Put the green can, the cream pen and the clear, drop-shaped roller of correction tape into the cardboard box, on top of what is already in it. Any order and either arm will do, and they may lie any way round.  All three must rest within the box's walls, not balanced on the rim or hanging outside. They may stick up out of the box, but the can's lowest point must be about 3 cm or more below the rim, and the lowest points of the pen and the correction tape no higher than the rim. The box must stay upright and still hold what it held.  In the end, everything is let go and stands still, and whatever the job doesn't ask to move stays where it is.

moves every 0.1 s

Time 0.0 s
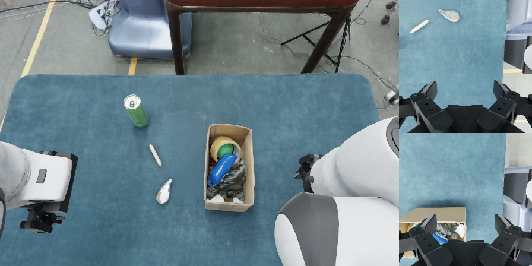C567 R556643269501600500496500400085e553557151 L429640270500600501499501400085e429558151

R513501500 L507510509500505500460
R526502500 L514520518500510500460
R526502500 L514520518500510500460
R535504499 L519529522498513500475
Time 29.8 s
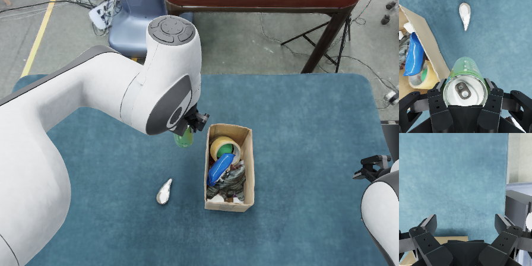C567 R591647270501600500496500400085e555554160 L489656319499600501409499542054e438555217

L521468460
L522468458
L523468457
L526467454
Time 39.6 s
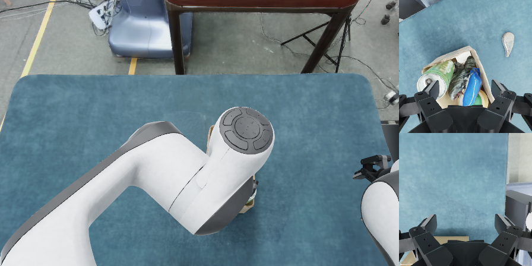C567 R591647270501600500496500400085e555554160 L513658281499600501409499542078e442551195

L455505495499497499492
L452506497499497499492
L459503498500497499500
L459506499501497498500
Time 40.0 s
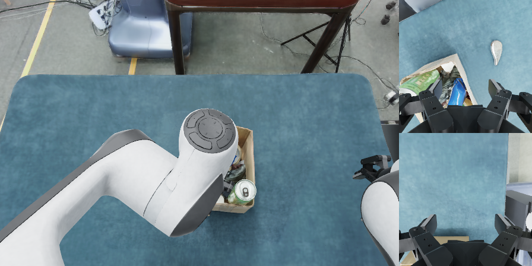C567 R591647270501600500496500400085e555554160 L501661281498600499409499541070e441550191

L459509499501497498500
L456513499501497498500
L463510498501497498500
L465514498501497498500
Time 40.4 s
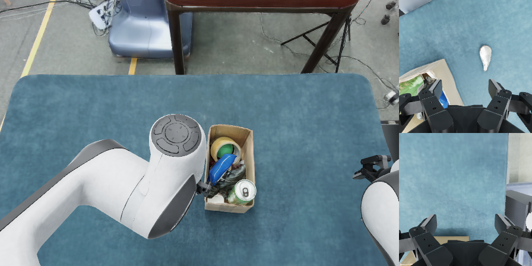C567 R591647270501600500496500400085e555554160 L489666281498600499408498540070e439550189

L467518498501497498500
L465524498500497497500
L471520498500497498500
L474525499500497498500
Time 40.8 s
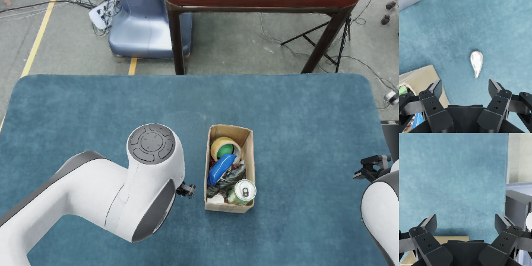C567 R591647270501600500496500400085e555554160 L480674281498600500408498539070e439550189

L478530500500497498500
L479537501500497498500
L483533501499498498500
L486538502
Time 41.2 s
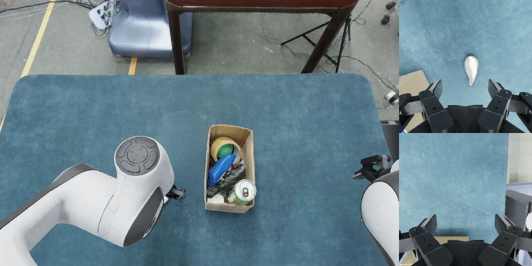C567 R591647270501600500496500400085e555554160 L475683280499600501407499537070e439550193

L488541504
L489543505499498499500
L491537504
L493534504499496500500
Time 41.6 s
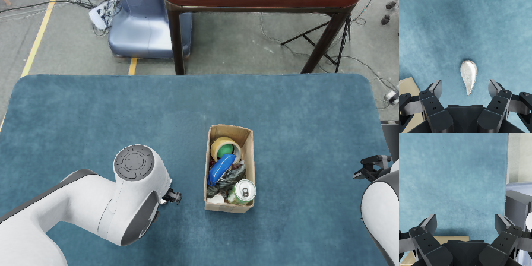C567 R591647270501600500496500400085e555554160 L472693280500600500408500538070e438551202

L495529504499496500500
L497525504500496500500
L497521504500497500500
L497518504500497500500
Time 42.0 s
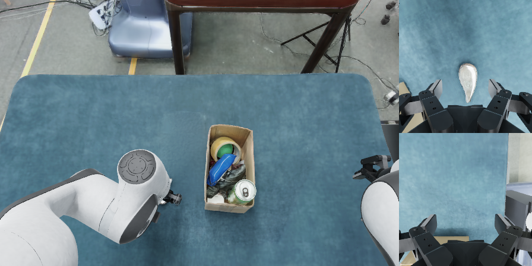C567 R591647270501600500496500400085e555554160 L472700280500600500407500538070e438553209

L497513504500496500500
L497511505500496500500
L497510505500496500500
L497511505500497500500
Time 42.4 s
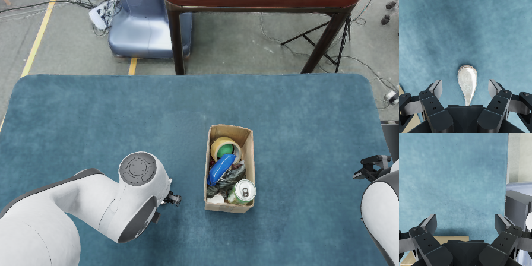C567 R591647270501600500496500400085e555554160 L471703280500600500407500537070e437554213

L498512505500497500500
L499512504499497500500
L499510504499496500500
L500507505500496499500
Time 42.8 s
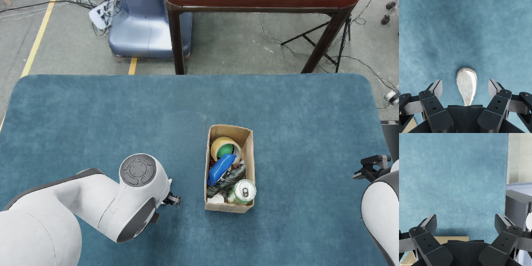C567 R591647270501600500496500400085e555554160 L471706280500600500407500538070e437555216

L500504506500497500500
L500502506500497500500
L500502506500497500500
L500501506500497500500
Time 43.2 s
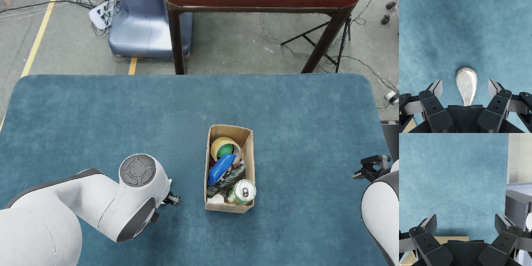C567 R591647270501600500496500400085e555554160 L470706280500600500407500537070e437555217

L500502505
L501502504
L501502502
hold
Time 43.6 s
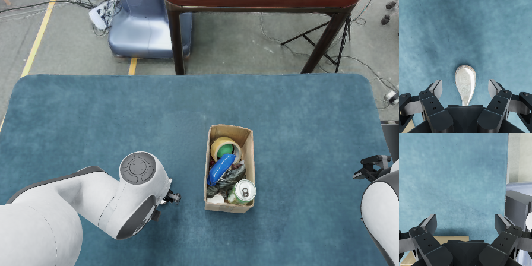C567 R591647270501600500496500400085e555554160 L471707281500600500406500535070e437556218

hold
hold
hold
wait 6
L500505500
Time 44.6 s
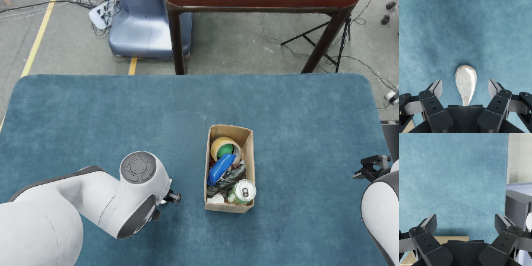C567 R591647270501600500496500400085e555554160 L471707281500600500406500535070e437556218

L500510501
L500514501500499500500
L502516501
L503515501
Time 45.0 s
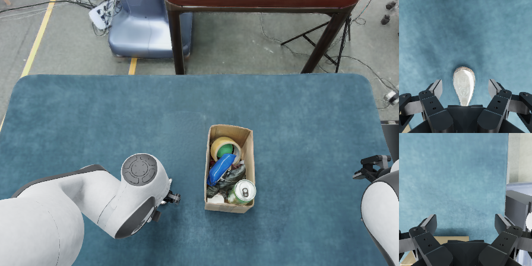C567 R591647270501600500496500400085e555554160 L470709281499600500406499535070e437557220

L504514502
L504514502
L503514503
L503514502
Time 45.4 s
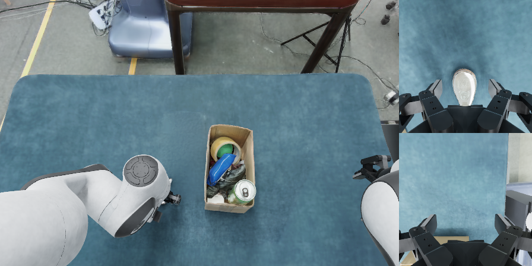C567 R591647270501600500496500400085e555554160 L470712281499600500406499535070e437558224

L503511502
L503508502
L503505502
L503503503
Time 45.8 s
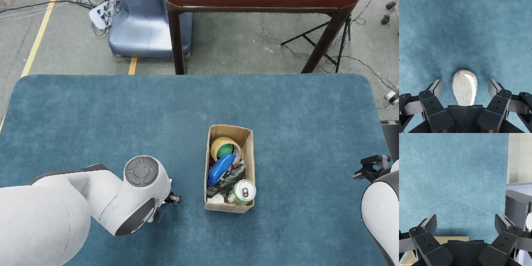C567 R591647270501600500496500400085e555554160 L470714281500600500406500534070e437559226

L502503502
L502502501
hold
hold
